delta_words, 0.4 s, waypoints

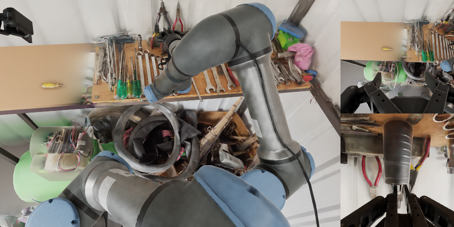R 29 626 869, -25 21 95, -97 3 -26, 15. L -342 328 383, -8 87 48, 98 -1 18, 88. Camera 757, 6 85 53, 100 -7 0

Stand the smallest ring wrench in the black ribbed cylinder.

R right 2 up 2 near 7 open 1
